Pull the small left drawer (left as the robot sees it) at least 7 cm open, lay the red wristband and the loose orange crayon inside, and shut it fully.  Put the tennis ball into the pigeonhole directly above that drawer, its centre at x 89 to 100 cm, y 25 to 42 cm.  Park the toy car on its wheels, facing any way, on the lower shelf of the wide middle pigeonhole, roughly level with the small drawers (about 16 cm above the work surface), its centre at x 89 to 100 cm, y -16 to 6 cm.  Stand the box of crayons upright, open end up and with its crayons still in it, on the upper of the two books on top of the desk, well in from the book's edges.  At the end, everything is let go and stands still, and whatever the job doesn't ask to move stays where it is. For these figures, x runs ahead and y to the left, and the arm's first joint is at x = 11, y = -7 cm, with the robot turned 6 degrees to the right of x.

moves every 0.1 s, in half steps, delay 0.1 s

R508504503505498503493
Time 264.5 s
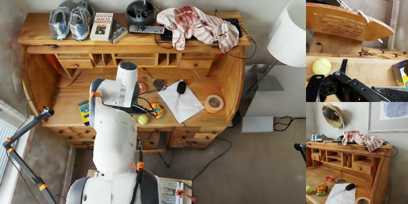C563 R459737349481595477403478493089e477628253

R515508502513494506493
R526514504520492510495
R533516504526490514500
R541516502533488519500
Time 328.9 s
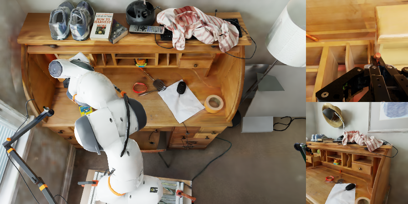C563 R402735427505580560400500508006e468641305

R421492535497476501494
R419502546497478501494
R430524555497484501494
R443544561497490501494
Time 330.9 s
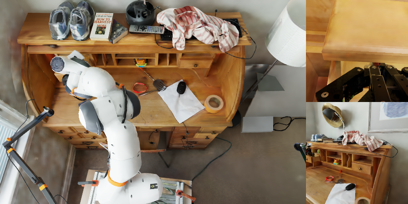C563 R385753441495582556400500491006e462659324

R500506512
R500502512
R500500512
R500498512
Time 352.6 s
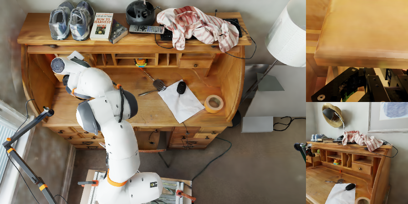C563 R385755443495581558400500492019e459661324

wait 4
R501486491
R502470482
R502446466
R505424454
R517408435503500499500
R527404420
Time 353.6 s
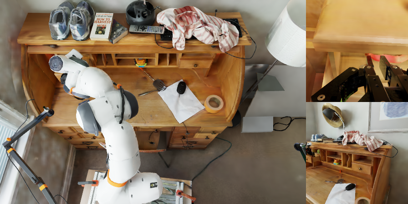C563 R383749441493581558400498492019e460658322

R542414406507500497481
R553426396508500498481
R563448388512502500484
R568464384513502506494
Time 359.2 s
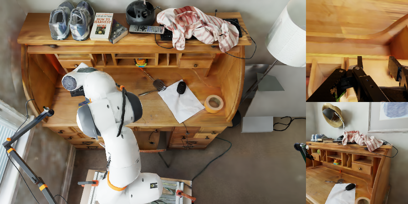C563 R392757430487575565401496485051e464652317

R513536393478486493533
R512540391477486495524
R512540391477486495516
R510540393477486495507
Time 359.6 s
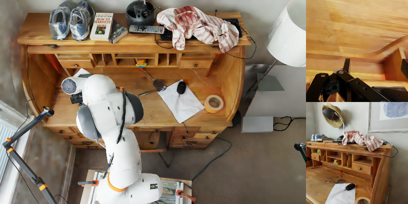C563 R392764417487582556402498480086e465649315

R510540393478486493500
R510540393476488492500
R511538396478488491500
R514538395478490491500
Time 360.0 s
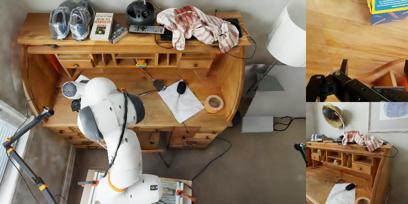C563 R391772404486589544404498474089e466648314

R514538398479490489500
R516534406480492490500
R516530418482492491500
R514526429484494492500
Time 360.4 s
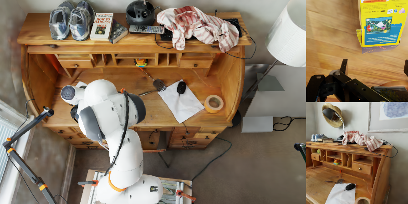C563 R391779392488594533405499469089e467648314

R514522440485494493500
R513518449489496495500
R511516457490496496500e496492491
R509514463492498495500e496494491
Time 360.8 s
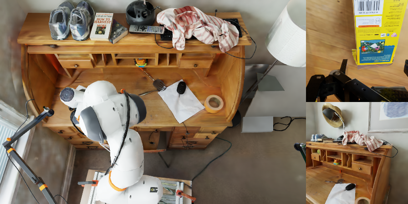C563 R391782384490596526406499466089e467648314

R509512468493498496500
R505510470493498496500
R503512469495498497500
R502512471495498497500
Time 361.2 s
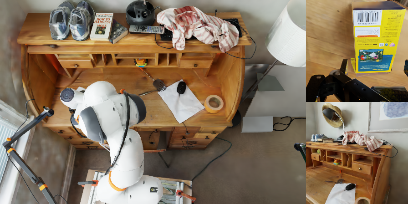C563 R392784381491597522406499465089e467648314

R504510474
R504508479
R503504483
R504504486
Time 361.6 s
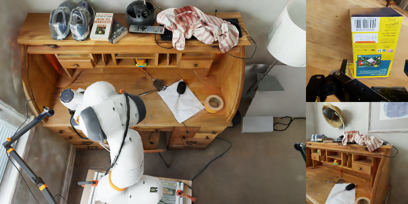C563 R392785379491597521407500464089e467648314

R503502488
R503502488
R502502489
R503500492
R502498497
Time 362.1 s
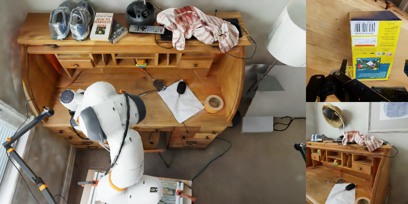C563 R392786378492598520407500463089e467648314

R501496498
R502496501
R502496501
R502496501
R502496501
R502496501
R502496501
R503496499
hold
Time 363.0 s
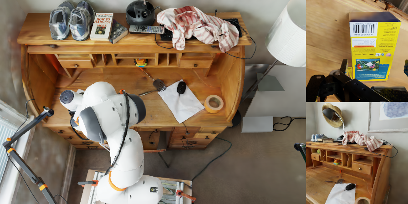C563 R392786378492598520407500464089e467648314

hold
hold
hold
hold
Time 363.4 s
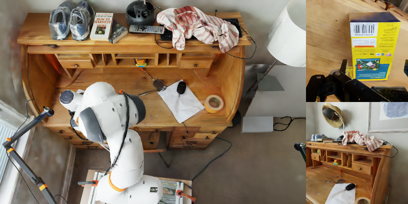C563 R392785377492598521407500464089e467647313

hold
R501512503
R500522504498498499500
R498534506
R495546508
R491556511499496502500
R487564518499494502500
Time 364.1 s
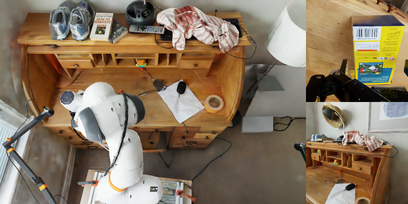C563 R394788377494598520407501464089e466648314

R482564522500494504500
R478560524500496507500
R476554523500496507500
R476548523500496507500
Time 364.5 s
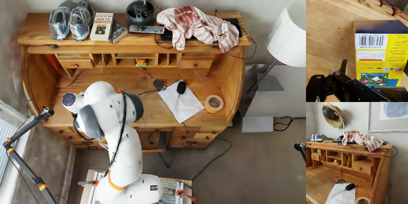C563 R394794377495598519407502463089e465651317

R477538518500496507500
R478530517501496506500
R479524515501496506500
R479520515503498507500
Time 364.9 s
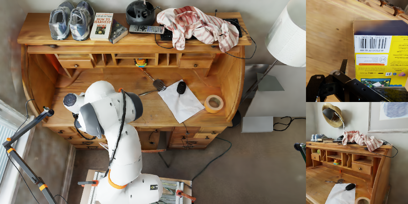C563 R394797378495598519407502463089e464654319

R482518514501498506500
R482518514501496506500
R485518512501496506460
R489516507500498504460
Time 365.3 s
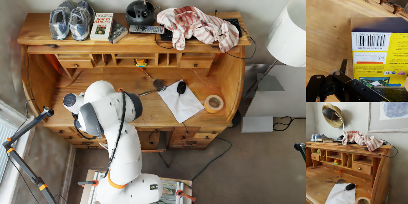C563 R392797379494598520407502463088e464655320

R493510503500500504460
R496502502499500502460
R497500501499500502460
R497500501500500500460
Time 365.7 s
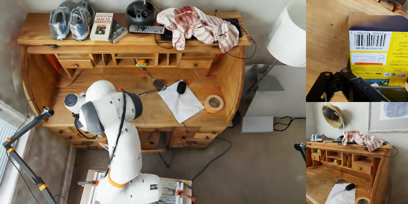C563 R392799380492598520407500462075e464656322

R497500501500500500460
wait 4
R499488502
R501474503
R506448506506502502490
R511424509511502502490
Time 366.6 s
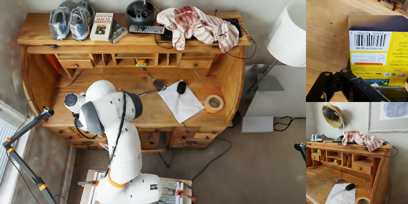C563 R391799380492598520407500462075e464656322

R523390517519504503490
R536360522527508503490
R552338523537510502490
R552368507530508498490
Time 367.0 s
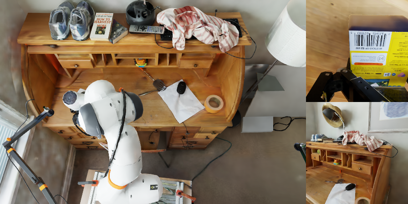C563 R390789386488595528407499464075e464652318

R563366504534510498490
R566360508538510500490
R569346518544512502490
R571332523547514501490
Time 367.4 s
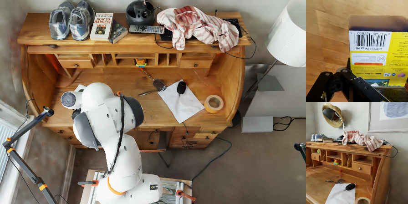C563 R394772391487589543406503467075e465643307

R558366508535512501490
R554364508535512501490
R556362512535512501490
R560348521539512501490
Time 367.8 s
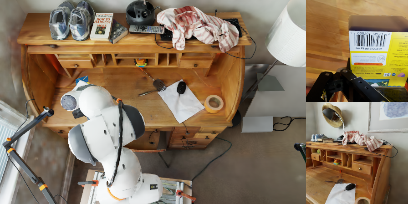C563 R400755396488580559404506473075e467636295

R567336528541514502490
R568330531541514502490
R570330532541514502490
R570332532541514502490
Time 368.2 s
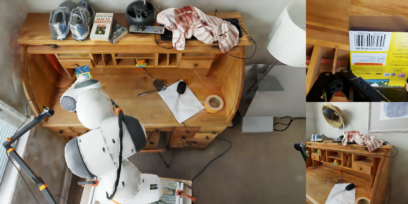C563 R405736403489568573403507479075e468632284

R570332535541514502490
R569332541541516502490
R567332547544516502490
R565332550544516502490
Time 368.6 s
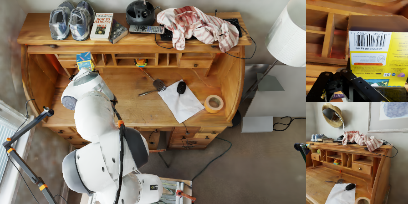C563 R412715410491553584401507485075e470629275

R563334554546516503490
R564334557546516505490
R562336560546516505490
R560338562548516506490
